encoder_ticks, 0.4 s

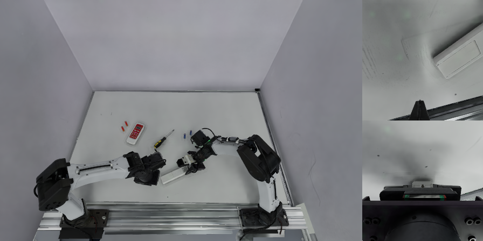R joints 41 119 68 -25 -44 -67, 222 -53 15, -33 64 -70, -91 -42 5, 35. L joints -63 98 64 -49 1 -52, 151 108 66, 5 -13 -99, -19 -98 12, 0. Camera -116 -25 964, 56 -1 -83, -1 -100 0
2511,3406,2821,1762,1545,1281,35,1335,3159,2780,1496,2058,1454,0

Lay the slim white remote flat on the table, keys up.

2505,3386,2911,1607,1480,1424,0,1302,3057,2777,1511,1951,1532,51
